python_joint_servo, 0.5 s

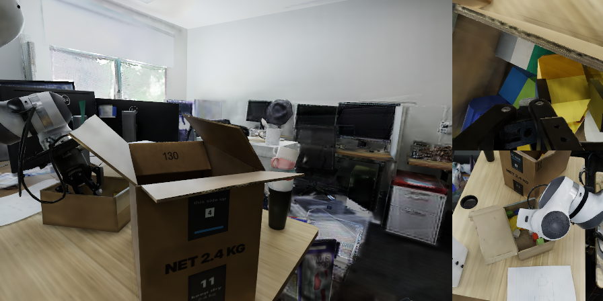R joints 10 13 14 -140 -56 136 26, 445 99 69, 18 -50 -84, -68 56 -48, 33. Camera 136 -593 382, 80 57 -20, 59 -81 5
arm.servo_j([0.170, 0.225, 0.249, -2.446, -0.978, 2.371, 0.449])
arm.gripper.move(0.033)

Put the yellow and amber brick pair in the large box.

arm.servo_j([0.162, 0.026, 0.290, -2.418, -0.753, 2.243, 0.215])
arm.gripper.move(0.000)
